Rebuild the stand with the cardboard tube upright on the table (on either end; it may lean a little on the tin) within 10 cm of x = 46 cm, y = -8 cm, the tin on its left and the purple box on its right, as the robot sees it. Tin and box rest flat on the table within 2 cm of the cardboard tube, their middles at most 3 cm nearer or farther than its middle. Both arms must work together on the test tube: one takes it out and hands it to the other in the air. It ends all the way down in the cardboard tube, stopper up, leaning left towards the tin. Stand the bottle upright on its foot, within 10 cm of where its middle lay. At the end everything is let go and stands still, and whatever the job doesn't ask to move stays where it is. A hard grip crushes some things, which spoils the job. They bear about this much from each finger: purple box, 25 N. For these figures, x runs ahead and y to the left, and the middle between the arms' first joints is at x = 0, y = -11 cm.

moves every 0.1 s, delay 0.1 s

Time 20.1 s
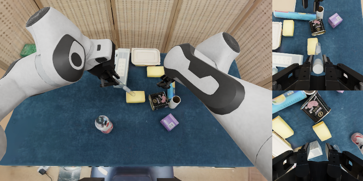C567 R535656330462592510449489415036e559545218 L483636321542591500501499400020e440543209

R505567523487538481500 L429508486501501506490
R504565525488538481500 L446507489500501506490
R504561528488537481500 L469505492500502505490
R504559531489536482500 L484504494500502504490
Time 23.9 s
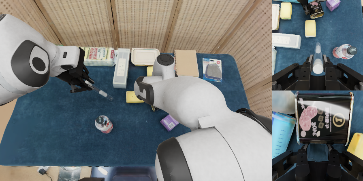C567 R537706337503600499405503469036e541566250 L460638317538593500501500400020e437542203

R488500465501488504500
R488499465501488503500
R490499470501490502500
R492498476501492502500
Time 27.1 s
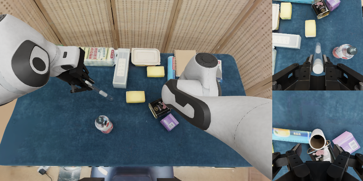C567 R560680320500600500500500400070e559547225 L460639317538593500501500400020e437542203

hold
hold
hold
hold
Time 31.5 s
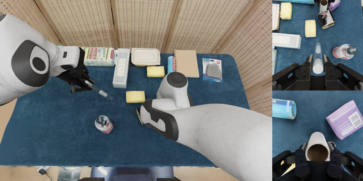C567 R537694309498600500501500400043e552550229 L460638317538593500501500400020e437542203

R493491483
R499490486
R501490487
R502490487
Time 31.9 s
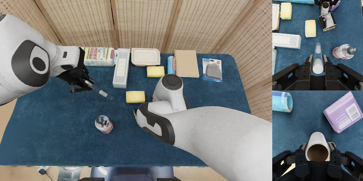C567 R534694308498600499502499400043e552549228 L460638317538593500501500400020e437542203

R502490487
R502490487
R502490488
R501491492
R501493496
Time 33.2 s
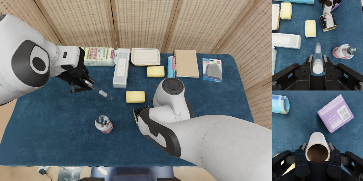C567 R535691304500600501501501400043e554547223 L460638317538593500501500400020e437542203

R499503503
R499503503
R498503499
R498503494
R494502486
R490501478
R484501474
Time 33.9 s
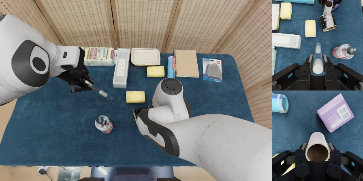C567 R534692303500600500501500400043e553547224 L460638317538593500501500400020e437542203

R479499471
R473497473
R470494477
R469492484
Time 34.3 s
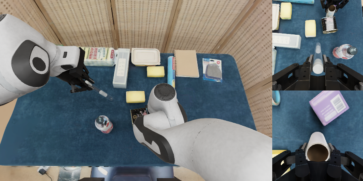C567 R528694298501600500501500400043e551547223 L460638317538593500501500400020e437542203

R469492490
R470492497
R471492505
R471493511
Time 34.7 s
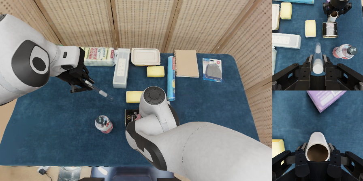C567 R520694296500600501501501400043e550547223 L460638317538593500501500400020e437542203

R472495515
R473499517
R473501517
R480505512
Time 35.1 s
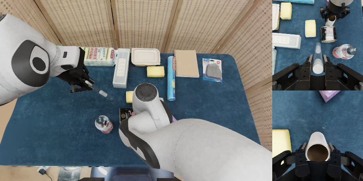C567 R512692300499600502501502400043e548548224 L460638317538593500501500400020e437542203

R487509507
R493509502
R496507499
R496503499498500500527
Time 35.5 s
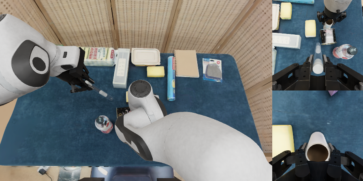C567 R509694303500600501502501400043e545550228 L460638317538593500501500400020e437542203

R496502498499501500527
R496502498499501500527
R496502498499500500522
R497501499499500500511
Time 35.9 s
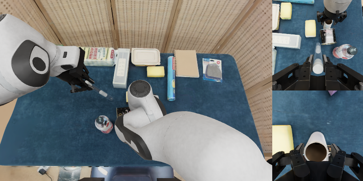C567 R509695303500600501501501400065e545551228 L460638317538593500501500400020e437542203

R498500499
hold
hold
R502499500
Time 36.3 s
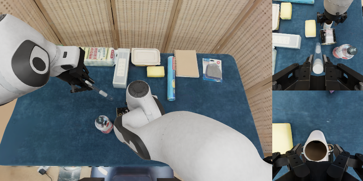C567 R508695303500600501502501400070e544551229 L460638317538593500501500400020e437542203

R502499500
hold
hold
R500489499
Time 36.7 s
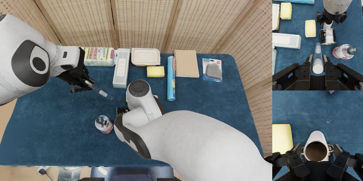C567 R508695303500600500501500400070e545551229 L460638317538593500501500400020e437542203

R500479499
R501461499
R503445498501501501500
R513443494501506501500
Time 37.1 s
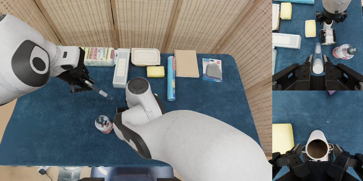C567 R508691303501600499501499400070e546550227 L460638317538593500501500400020e437542203

R523448489501511501500 L501500500
R541468482501520500466 L507500498500500502490
R555488476501526500466 L514500496500499503490
R567506470501532500466 L528499491500498506490
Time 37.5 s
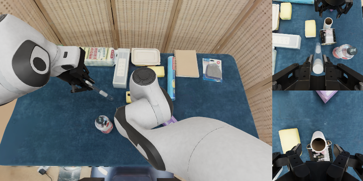C567 R513678304500600499488499401063e552546218 L461639317537593500501499400020e437542203

R573515467501535500480 L539497487500496508490
R573517468502536501495 L552495482501495511490
R572516468503537501500 L560493477502494512490
R568514470503536501500 L564491473503493513490
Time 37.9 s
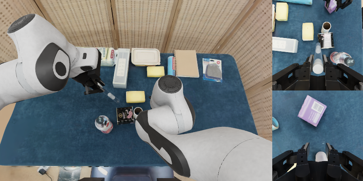C567 R534683297501600497453498412036e557544213 L473639314531595498503497400020e439542202

R565513471503535501500 L563491471503493514490
R550509475503528501500 L559491471503492514490
R536505480504521501500 L556491474503493513490
R518501485504512501500 L543492482503494510490
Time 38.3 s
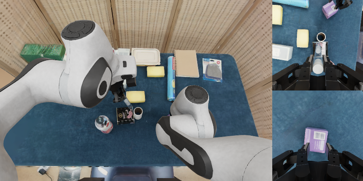C567 R554688291501600497426499432036e561544211 L495638306517598499509497400020e443542199

R506498490504506501500 L530493488503495508490
R500496492503502501500 L513496495502496505490
R499495493503501501500 L501499499501497503490
R499495493503501501500 L496500501
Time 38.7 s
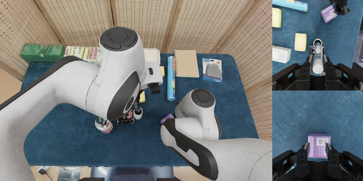C567 R557689290501600497422499438036e562543210 L506636302510599502513500401020e445543198

R499495493503500501500 L495501501
R499496493 L495501502
R499497494 L495501502
R498498496 L496501501
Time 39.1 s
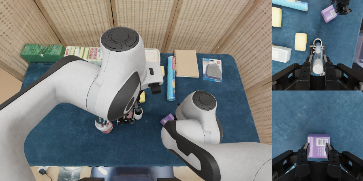C567 R557688289501600499421500438036e562543208 L506636302509600502514501401020e445543198

R498499499 L497501501
hold
R500502502
R500502502
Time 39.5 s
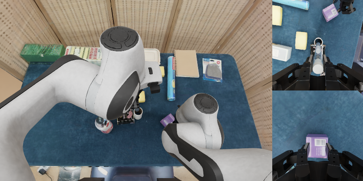C567 R557687287500600500422500438036e563543206 L505636302509600502515501401020e445543198

R501502502
R501502502
R501502502
R501502502
R501502502
R501502502
R501502502 L502502500500501500490
R501502502 L503504500
R500502502 L505508501500503499490
R500502502 L506512502500503499490
R500501502 L507520502500503499490
R500501502 L507527503501503499490
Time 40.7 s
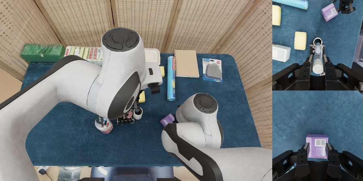C567 R557688287500600500421500438036e563543206 L505637302509600501514500401020e445543200

L505533503501503499490
L504537501501503499490
L503538500
L503536500
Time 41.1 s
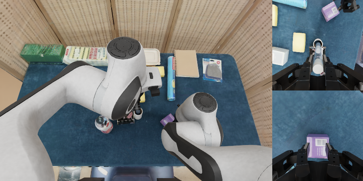C567 R557688288500600500421500438036e563543207 L506646303509600500513499401020e446543204

L503533500
L503531500
L503528500
L503526500
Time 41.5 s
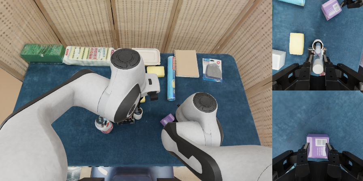C567 R557688288500600500421500438036e563543207 L507656303509600500512499401020e447544209

L504525500
L504524500
L503519500
L503515500
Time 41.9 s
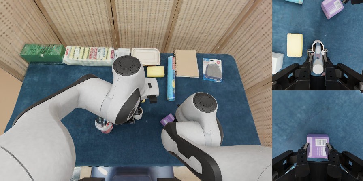C567 R557688288500600500421500438036e563543207 L507663303509600500511499401020e447545213

L502509500
L502504500
L502501499
hold
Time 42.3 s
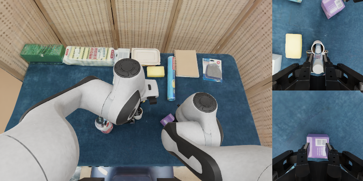C567 R557688288500600500421500438036e563543207 L507666303509600499511498401020e448545216

hold
hold
L498499499
L497499500
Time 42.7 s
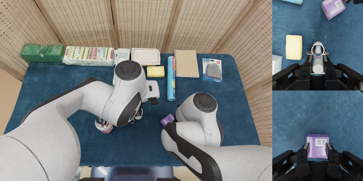C567 R557688288500600500421500438036e563543207 L508667303510600501511500401020e448545216

L497498500501500500530
L497498500501500500530
L497498500500500501530
L497498499500500501522
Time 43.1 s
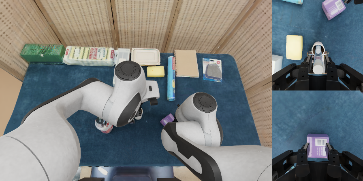C567 R557688288500600500422500438036e563543207 L508667303510599501511500401034e448545216

L498498499500500500510
L499498498
L499499498
hold
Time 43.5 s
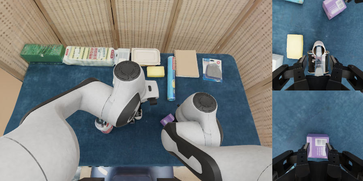C567 R557688288500600500422500438036e563543207 L508666303510600502511501401050e448545215

hold
hold
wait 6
L500489499
L498479499
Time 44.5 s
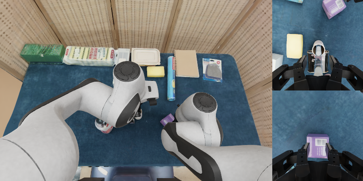C567 R557688288500600500422500438036e563543207 L507666303509600502511501401050e447545214

L486463499500500497500
L476449500501500494500
L456445500502501489535
L438448498504501485535
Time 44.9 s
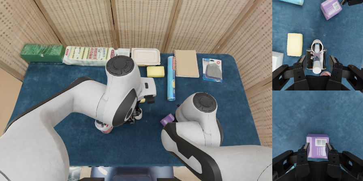C567 R557688288500600500422500438036e563543207 L504658302513599500512498401050e446544207

L423457494504500482534
L415466490504500480522
L430476489504500483509
L449484491503500486500
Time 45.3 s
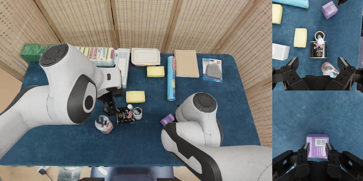C567 R557688288500600500422500438036e563543207 L483644302531595503512499401084e440543192

L475492494502500492500
L493497497501501496500
L502500499
L503500500
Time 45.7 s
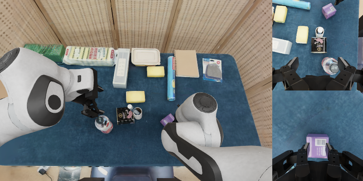C567 R557688288500600500422500438036e563543207 L473641300539592505512500401085e438543185

L503500500
L503500500
L503500500
hold
hold
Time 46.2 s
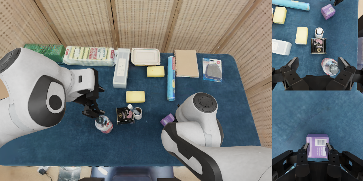C567 R557688288500600500422500438036e563543207 L474641300540592505511500401085e437543185

L498501501
L498501502
L499501501
hold
